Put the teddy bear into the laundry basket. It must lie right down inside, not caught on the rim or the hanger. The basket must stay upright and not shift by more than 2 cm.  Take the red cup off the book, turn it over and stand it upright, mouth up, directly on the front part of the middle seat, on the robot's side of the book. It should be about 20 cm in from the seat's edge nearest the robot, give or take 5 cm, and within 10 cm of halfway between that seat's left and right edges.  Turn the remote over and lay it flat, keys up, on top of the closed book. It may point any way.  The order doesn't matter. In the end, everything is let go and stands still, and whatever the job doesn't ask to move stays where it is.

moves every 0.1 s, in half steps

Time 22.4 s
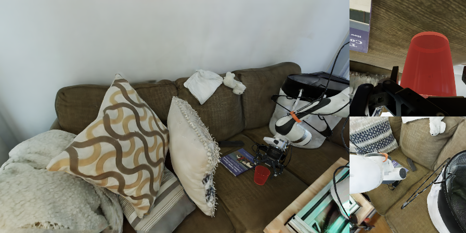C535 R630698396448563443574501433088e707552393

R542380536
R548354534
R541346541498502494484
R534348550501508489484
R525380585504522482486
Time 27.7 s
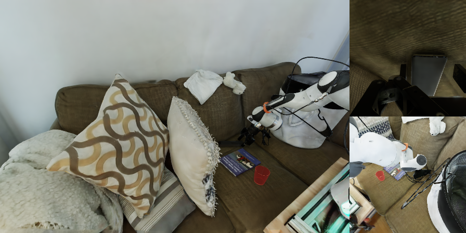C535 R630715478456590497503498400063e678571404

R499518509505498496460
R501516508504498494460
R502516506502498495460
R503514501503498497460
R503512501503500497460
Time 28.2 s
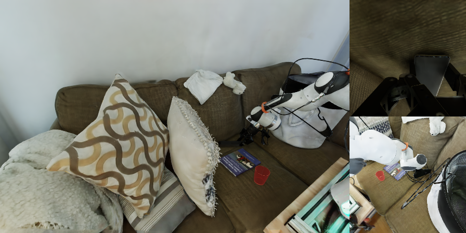C535 R630716479458591497503499400046e675571404

R503512501502500499460
R503510501
R503508501
R503508501
R503508501
R509500501
R515494501
R537476496501502497490
R559456492502502495490
R571422472501508491490
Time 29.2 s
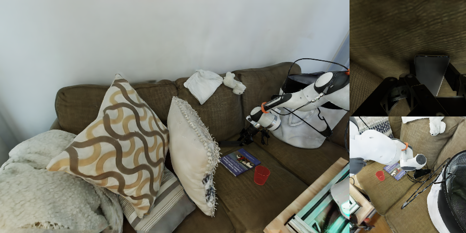C535 R630716479458591499503500400046e675569404

R582390451500516487490
R575354417497528484490
R560326384491536486490
R523316357479548488490
R496316341470556491490
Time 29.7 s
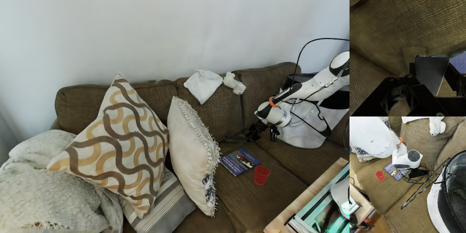C535 R639701474464593508487503401046e680550405

R477334341453568493490
R470350352442578492490
R464366364434586493490
R458374373428590495490
R457378380427592496490
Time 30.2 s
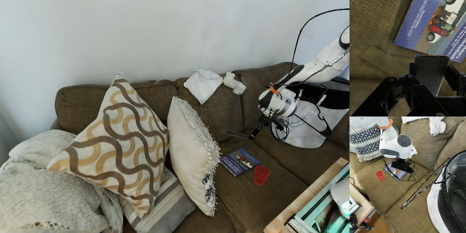C535 R630679453466594492439472426046e669522400

R460382383427592498490
R462392388423592499490
R463400392422590501490
R466424406417584510490
R466442421413578517490
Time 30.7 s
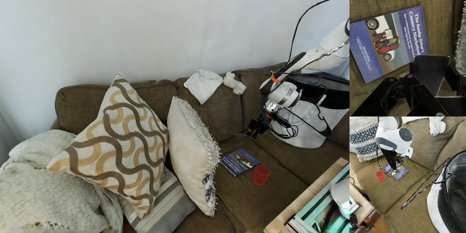C535 R621666440453584473415449488046e664512396

R465464436410574527490
R464478455408572534490
R461492467407570538490
R459500474406570541490
R454500478406570541490
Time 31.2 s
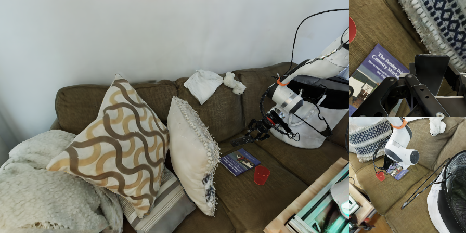C535 R614665433425555463434445552046e672523400

R451496481407570543490
R448490484406570545490
R447482487406570545490
R452482491410566546490
R458480495416562544490
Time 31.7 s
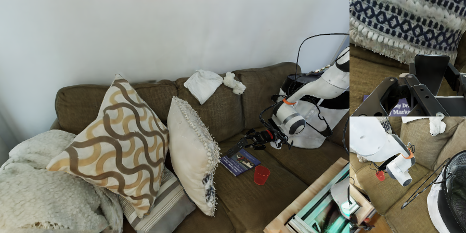C535 R606670429404520483478475594046e683543403

R476486504433548538490e557578489
R491492511448534533490
R501490516466520524490
R506486519479510518490
R505474513486504513490
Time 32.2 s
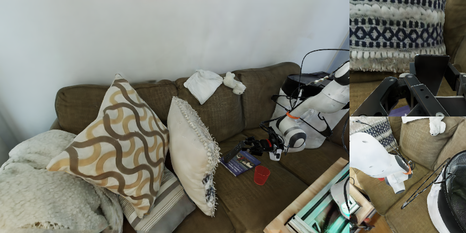C535 R606677430400507499498495600046e689556402

R501464508487500513490
R497458503489500512490
R497458499489500512490
R497458497489500512490
R496458495489500512490
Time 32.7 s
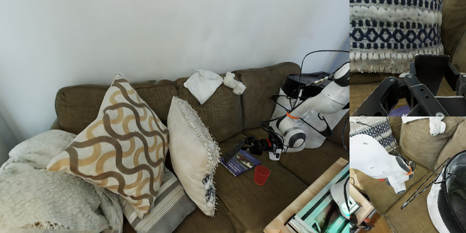C535 R606676432400505499499497600046e689557402

R499464496492500509490
R501472496496500506490
R501478496
R501484491
R501490491
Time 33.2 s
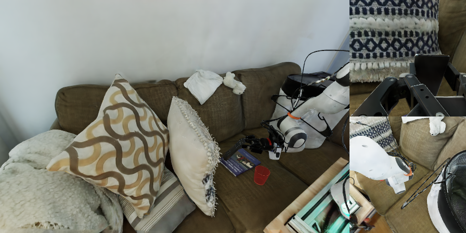C535 R605673432400501501501500600046e691557401

R501494491
R500496494
hold
hold
R500504500
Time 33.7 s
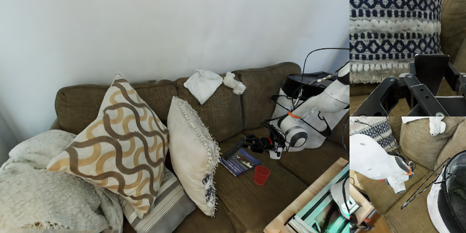C535 R606671431400501499499500600046e691555401

R500506500
R500508500
R500508500
R498508501
R498506501
R497504499
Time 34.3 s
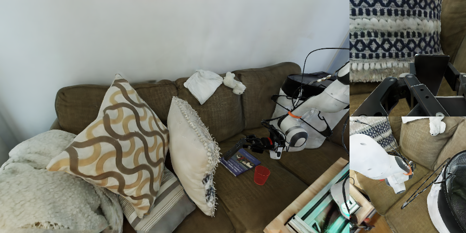C535 R606671431400502499499500600046e691555401

R497504499
R497504499
R500508500
R504514501499498498490
R513524502501500489490
R522532501500500481490
R530536502500500468490
R536530500500498458490
